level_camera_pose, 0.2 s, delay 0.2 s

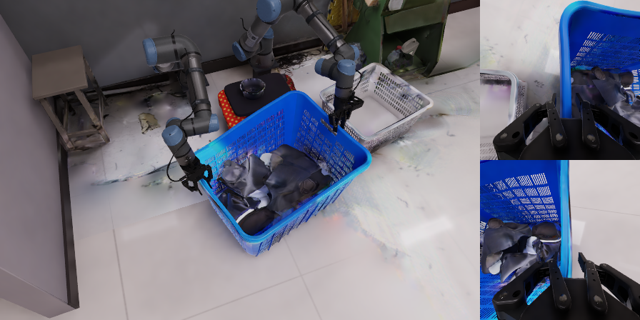R -165 1299 748, 36 89 -30, -81 14 -56, 45. L 456 1279 1069, 4 93 -36, -82 -17 -55, 44. Camera 1650, -1 82 57, 100 1 0
R459825437536589470419514444045 L614820517504593464418483445044

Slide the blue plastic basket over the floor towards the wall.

R459825437536588471419514444045 L614822517504594465418483445045
